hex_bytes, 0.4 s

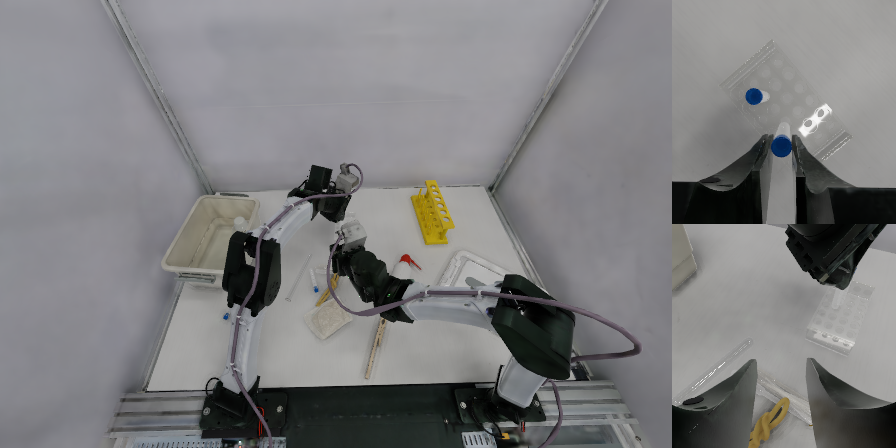R -4 636 431, -41 17 90, 91 1 41, 33. L 8 689 608, 52 66 54, 72 0 -69, 11. Camera 802, -1 77 63, 100 2 0

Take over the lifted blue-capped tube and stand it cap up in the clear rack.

91DACB7CA7F88028069D87D1802833800800800FFF
